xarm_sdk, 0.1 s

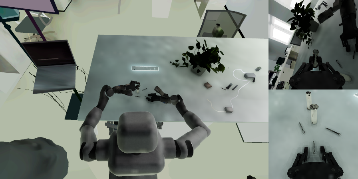R 532 -148 16, 44 75 -49, 86 -50 0, 34. L 560 -53 176, 34 -93 -12, -51 -8 -85, 13. Camera -140 32 1151, 55 -4 -83, -3 -100 3
right.set_servo_cartesian([532.0, -148.2, 15.9, 179.6, -60.5, 60.1])
right.set_gripper_position(396)
left.set_servo_cartesian([559.6, -53.1, 176.2, -98.0, -30.3, -155.8])
left.set_gripper_position(157)

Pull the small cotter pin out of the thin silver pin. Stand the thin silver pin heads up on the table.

right.set_servo_cartesian([533.5, -145.3, 45.0, 183.0, -60.2, 57.7])
right.set_gripper_position(514)
left.set_servo_cartesian([558.7, -53.0, 174.2, -97.2, -6.4, -159.6])
left.set_gripper_position(0)
